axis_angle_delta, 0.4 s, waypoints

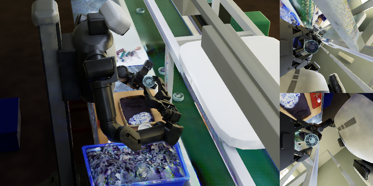R 272 -13 287, -22 96 17, 58 -1 82, 63. L 270 -6 286, 11 -84 52, -80 24 56, 63. Camera -136 -1942 1543, 15 82 -56, 98 -18 0

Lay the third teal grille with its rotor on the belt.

right position: -0.1 0.0 0.0; rotation: -0.61 0.53 0.59 0.1; gripper: 5.4
left position: 0.0 0.0 0.0; rotation: 0.29 0.96 0.03 0.4; gripper: 8.0
